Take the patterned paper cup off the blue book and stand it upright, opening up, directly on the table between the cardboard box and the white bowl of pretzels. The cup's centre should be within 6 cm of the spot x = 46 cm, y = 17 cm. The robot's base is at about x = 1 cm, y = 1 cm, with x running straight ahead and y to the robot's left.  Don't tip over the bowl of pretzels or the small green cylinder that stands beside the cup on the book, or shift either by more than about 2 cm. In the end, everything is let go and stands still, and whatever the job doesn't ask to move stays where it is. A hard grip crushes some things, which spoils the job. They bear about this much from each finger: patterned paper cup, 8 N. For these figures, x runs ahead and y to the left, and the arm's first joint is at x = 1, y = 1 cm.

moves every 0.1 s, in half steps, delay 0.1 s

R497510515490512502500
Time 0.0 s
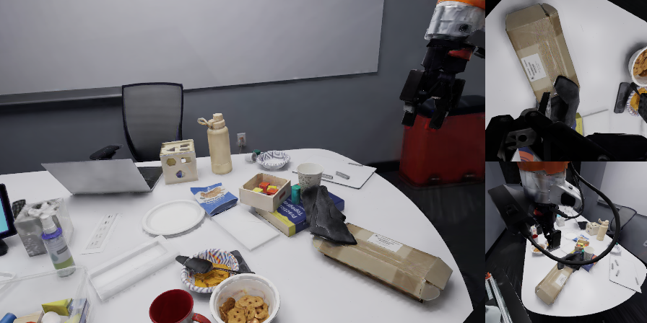C524 R580555398476596489414473456087e644461299

R493522532480526503500
R489536556472536505500
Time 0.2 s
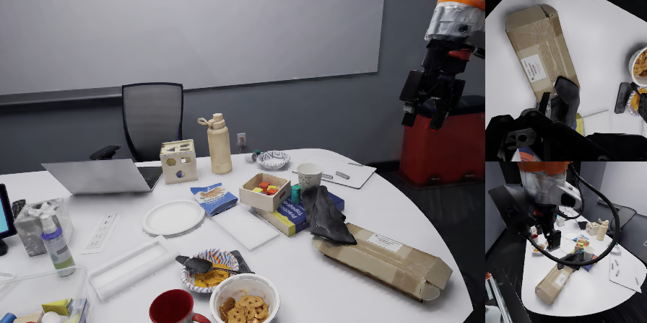C524 R580556398475596488413472459087e644461300

R484546580468542505500
R487538577474534504500
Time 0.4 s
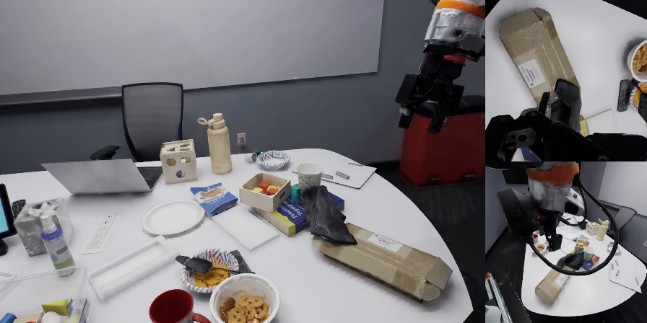C524 R580558400472595484411468468087e641459305

R485542584472534503500
R482544589472536503500
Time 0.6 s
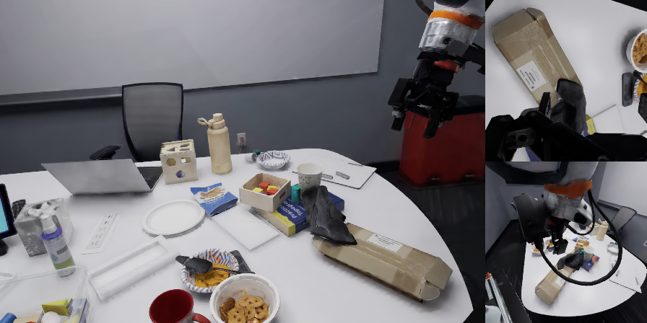C524 R579562404469593480409465478087e637455313

R481534574478530503500
R480538581476532502500
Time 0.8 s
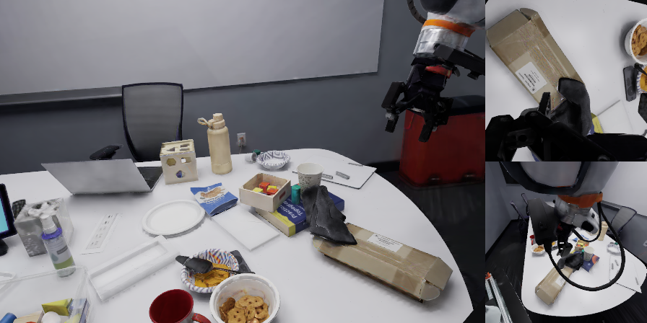C524 R579565409466591477408463488087e633453321

R479542585474534502500
R481534574478528503500
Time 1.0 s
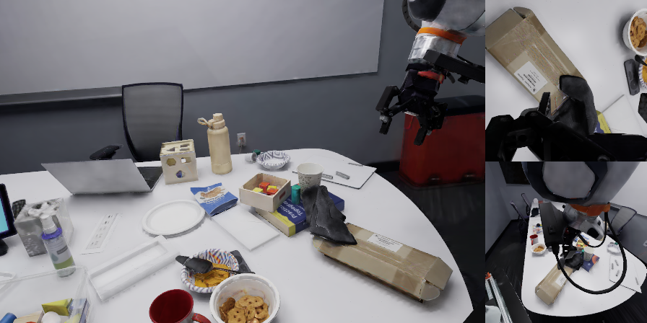C524 R578568413464590474408462497087e628452328

R482538578474530504500
R480542581472534505500
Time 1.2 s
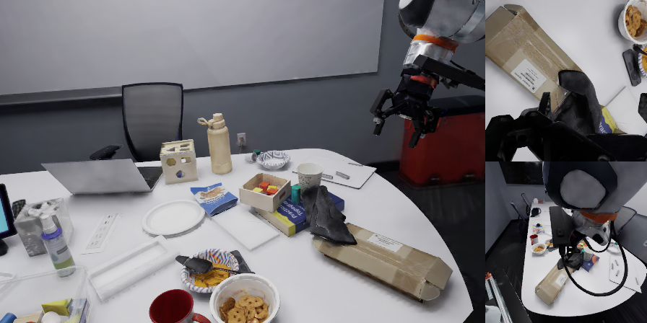C524 R577571419461588473408461506087e624452335

R483532568474528504500
R482536572472530503500
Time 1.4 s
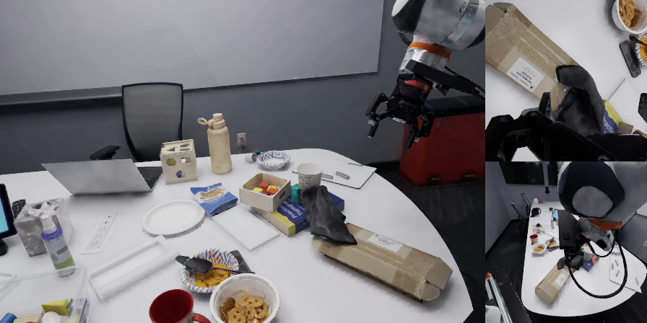C524 R576574423457586471410460516087e620453342

R480538579470532503500
R483528568474528504500
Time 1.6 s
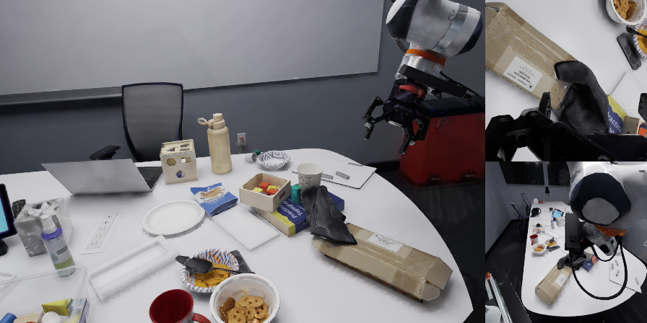C524 R575577428454584470411460524087e616454349

R485534574472530505500
R486538579470532505500
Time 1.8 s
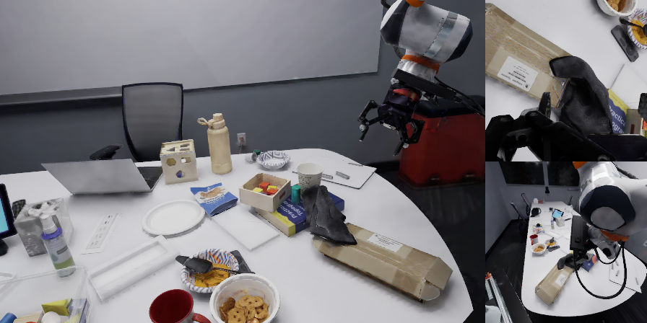C524 R574580432451581468414461533087e612457356

R488530569474528504500
R489534575472530505500
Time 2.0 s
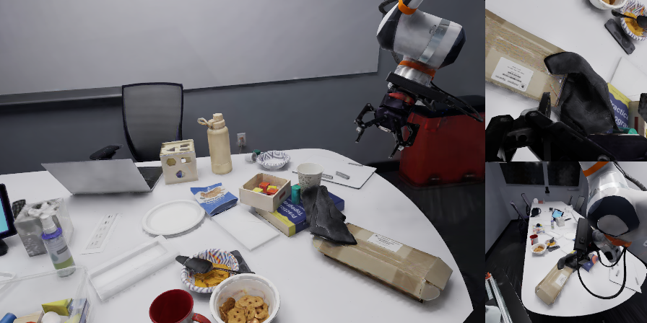C524 R573583436448579467417462542087e609459361

R484538580468534505500
R486528569475528506500
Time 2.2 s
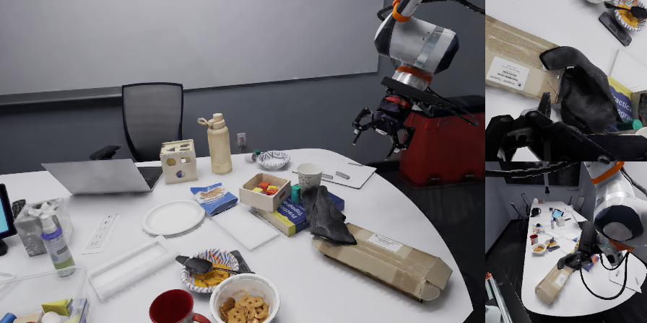C524 R572586441445577467421465550087e606463367

R485536576473530506500
R482538578471532507500
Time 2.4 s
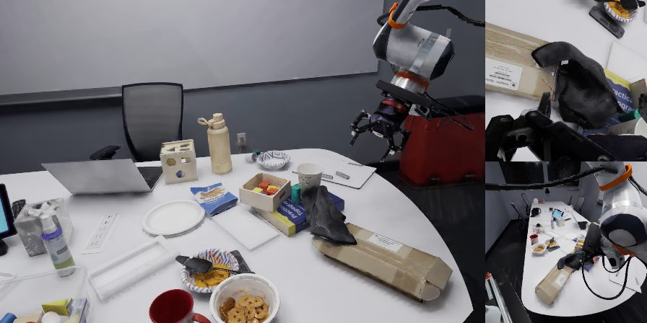C524 R571589445441574467425467558087e604466373

R481530568475528506500
R482534572473528506500
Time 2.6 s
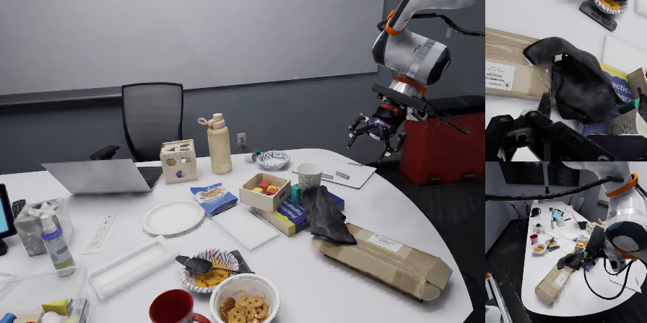C524 R571592450438571467431470565087e603470378

R480538579469532507500
R481528568473528506500
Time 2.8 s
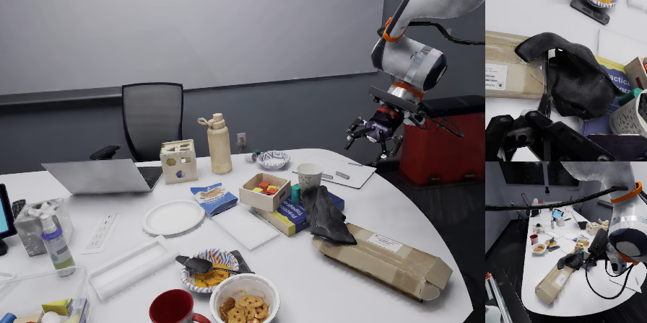C524 R570595454435569468436473572087e602474382

R481534574473530508500
R480538581471534509500
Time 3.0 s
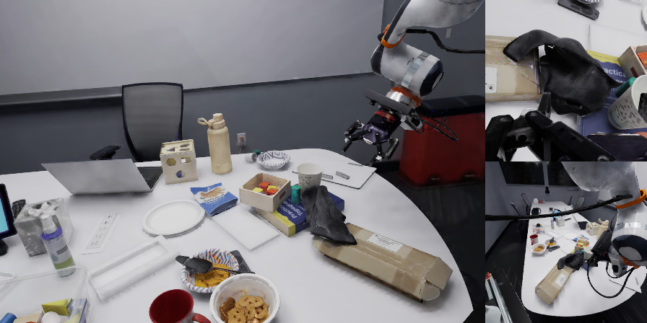C524 R569598459432567469442477578087e602479387

R481528568475528508500
R482530570473528508500
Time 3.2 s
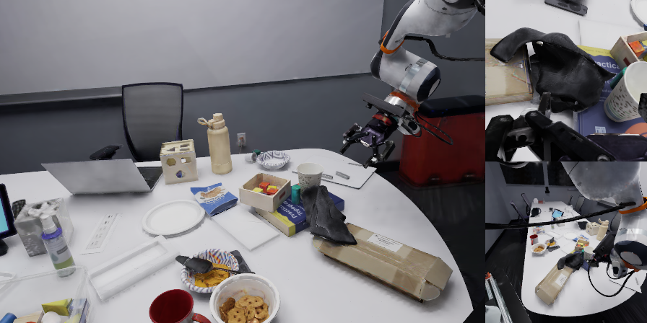C524 R568601464429564471449481584087e602483390

R481528568473526508500
R481524568475526508500
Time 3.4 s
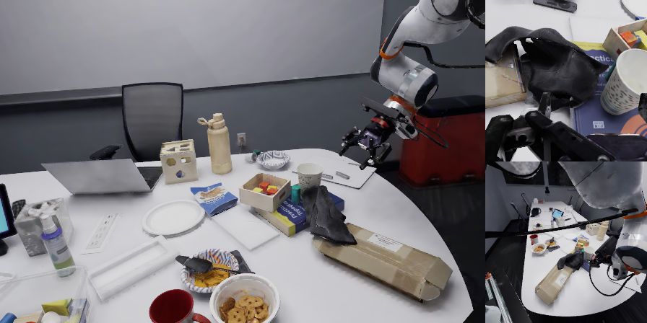C524 R567604468426562473455485588087e602487394

R484516553481520509500
R486512546483516508500
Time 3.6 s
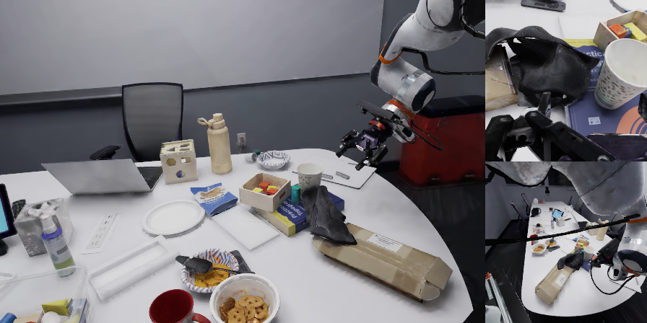C524 R567607472424560474460489591087e603491397

R485508543483516508500
R487504540483516508500
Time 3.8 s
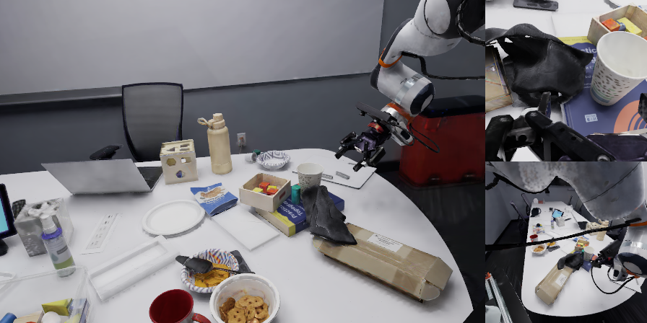C524 R566609474423559475464491593087e603494398

R488504536485514508500
R489502531487512507500
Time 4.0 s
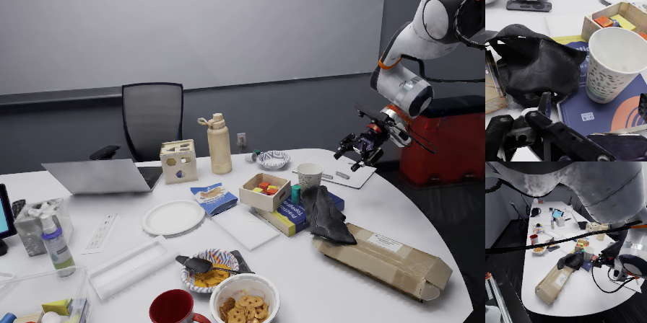C524 R566610476422558477467494594087e604496400

R489500529489510507500
R489500529489510507500
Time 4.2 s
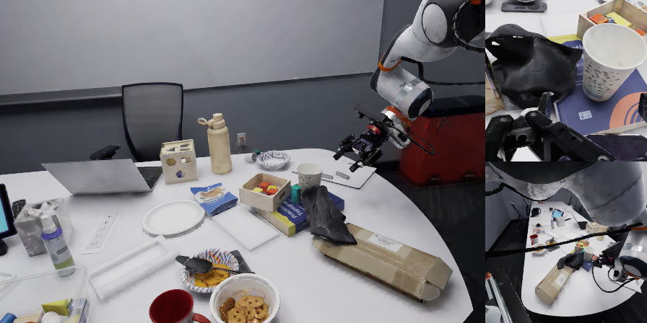C524 R565611478421557478470496595087e604498401

R489498529489510507500
R490498525489508507500
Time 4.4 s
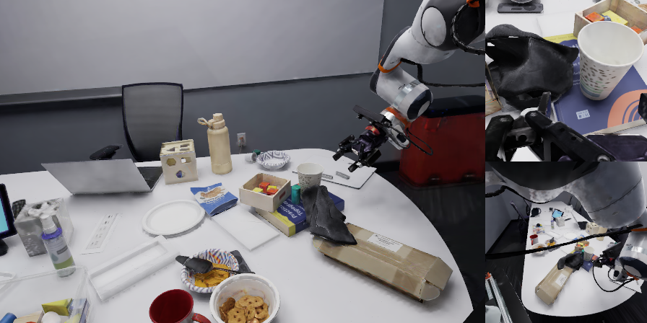C524 R565612479420556478472497596087e604499401

R492496520491506506500
R494492516493504506500
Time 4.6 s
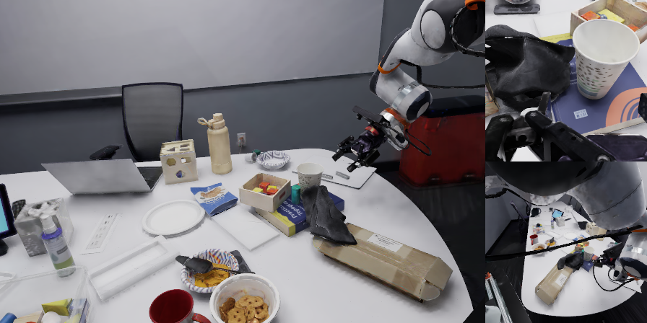C524 R565613480420556479473498596087e604500402

R493490512494504508500
R492486510496504507500
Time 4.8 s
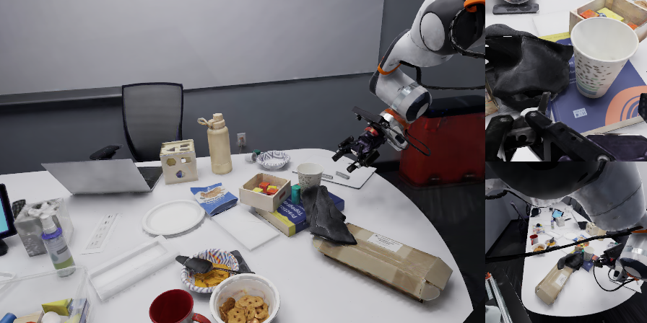C524 R565613481420556479473499596087e604501402

R492486510496504507500
R496490509497502505500
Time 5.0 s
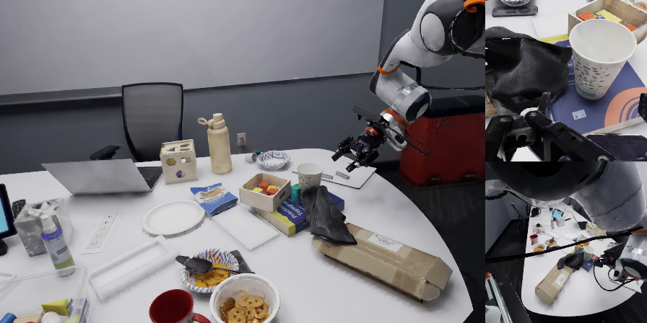C524 R564612481419555479474499597087e605501402

R497494507
hold
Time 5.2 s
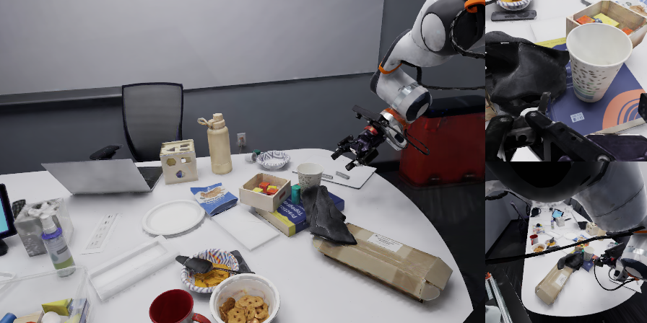C524 R564611482418554479475500597087e605501403

hold
hold
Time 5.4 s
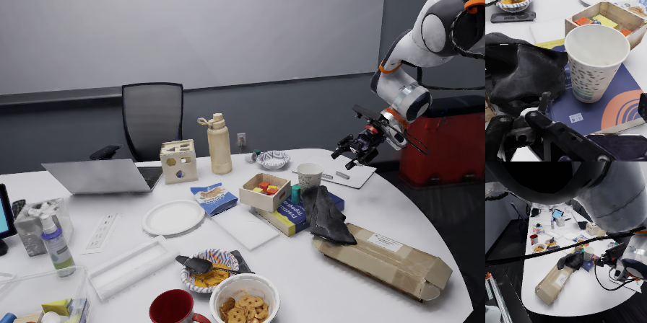C524 R564611482418553479475500597087e606502403

hold
hold
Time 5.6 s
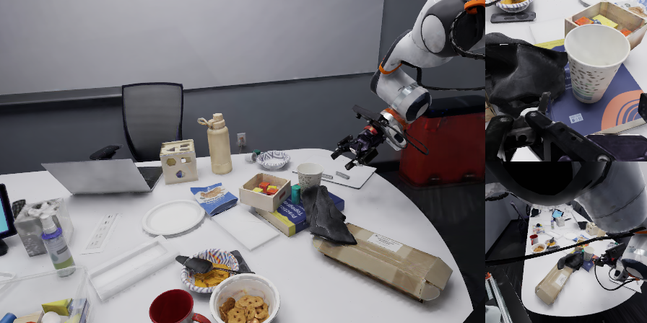C524 R564611482418553479475500597087e606502403

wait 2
R485506499
R467514502
R443528503
R425542505
